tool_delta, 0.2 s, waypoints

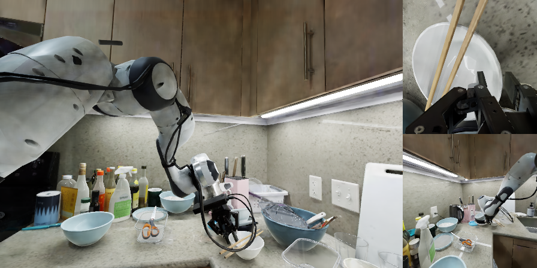R 130 356 693, 42 89 -17, -82 45 34, 30. Camera 405, 0 -6 100, 100 -4 0

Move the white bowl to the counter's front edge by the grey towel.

R500500500500500500470
